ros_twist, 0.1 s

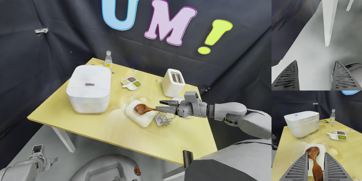R 369 -350 165, 64 54 -54, 62 -78 -4, 51. L 340 343 -227, 35 18 -92, 4 -98 -18, 119. Base. Head -21 46. Camera 53 3 656, 64 -34 -69, -30 -94 18

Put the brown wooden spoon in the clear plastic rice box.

right_twist: {linear: {x: -0.049, y: -0.091, z: 0.227}, angular: {x: 0.07, y: -0.10, z: -0.06}}
right_gripper: {position: 0.051}
left_twist: {linear: {x: 0.000, y: 0.000, z: 0.000}, angular: {x: 0.00, y: 0.00, z: 0.00}}
left_gripper: {position: 0.119}
cmd_vel: {linear: {x: 0.000, y: 0.000}, angular: {z: 0.00}}
head: {pan: 0.00, tilt: 0.00}
